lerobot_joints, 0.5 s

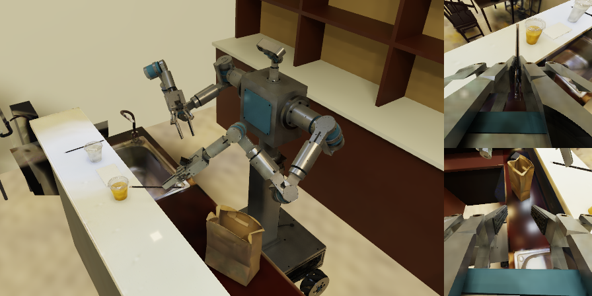R joints 162 -89 -84 -84 63 131 -32, 422 -82 389, 9 73 -68, 99 -13 -1, 48. L joints -146 -77 133 -104 -36 86 -23, 651 149 356, 61 -42 -67, -57 -82 0, 4. Torso joints 28. Base. Camera 1169 1315 1393, -46 -68 -56, -83 56 0
{"right_j1.pos": 162.4, "right_j2.pos": -88.7, "right_j3.pos": -84.2, "right_j4.pos": -83.9, "right_j5.pos": 62.8, "right_j6.pos": 130.9, "right_j7.pos": -32.2, "right_grip.pos": 51, "left_j1.pos": -145.8, "left_j2.pos": -76.6, "left_j3.pos": 133.3, "left_j4.pos": -104.4, "left_j5.pos": -36.2, "left_j6.pos": 85.8, "left_j7.pos": -23.2, "left_grip.pos": 5, "t1.pos": 27.9, "forward.pos": 0.0, "left.pos": 0.0, "turn_left.pos": 0.0}

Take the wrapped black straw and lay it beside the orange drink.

{"right_j1.pos": 162.4, "right_j2.pos": -88.7, "right_j3.pos": -84.2, "right_j4.pos": -83.9, "right_j5.pos": 62.8, "right_j6.pos": 130.9, "right_j7.pos": -32.2, "right_grip.pos": 53, "left_j1.pos": -146.3, "left_j2.pos": -92.8, "left_j3.pos": 137.6, "left_j4.pos": -81.4, "left_j5.pos": -13.8, "left_j6.pos": 83.7, "left_j7.pos": -41.0, "left_grip.pos": 0, "t1.pos": 27.9, "forward.pos": 0.0, "left.pos": 0.0, "turn_left.pos": 0.2}
